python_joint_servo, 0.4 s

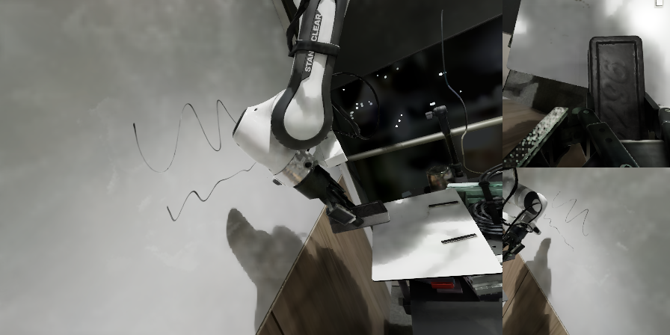R joints 13 13 3 -132 -13 120 8, 406 75 139, -35 -29 -89, -33 93 -18, 47. Camera 216 595 444, 61 -78 -18, -76 -49 -43
arm.servo_j([0.228, 0.220, 0.051, -2.298, -0.233, 2.090, 0.136])
arm.gripper.move(0.047)

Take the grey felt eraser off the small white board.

arm.servo_j([0.302, 0.039, 0.026, -2.436, -0.847, 2.213, 0.440])
arm.gripper.move(0.007)
